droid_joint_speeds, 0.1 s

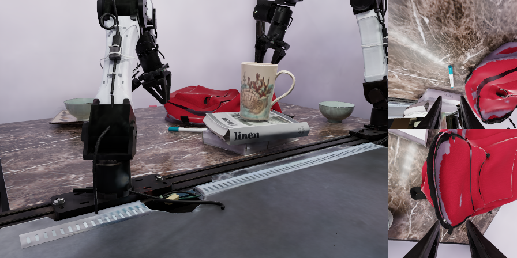R joints 18 103 99 -74 -11 -100, 360 -268 181, 14 25 -96, 88 42 24, 47. L joints -31 128 117 -76 18 -77, 357 124 103, -12 -30 -94, 72 -68 13, 33. Camera -552 563 269, 83 -49 -25, -51 -86 -1

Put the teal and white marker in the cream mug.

[-0.07, 0.14, 0.20, -0.17, -0.01, 0.01, 0.49, 0.01, -0.01, -0.02, 0.01, 0.03, 0.01, 0.65]
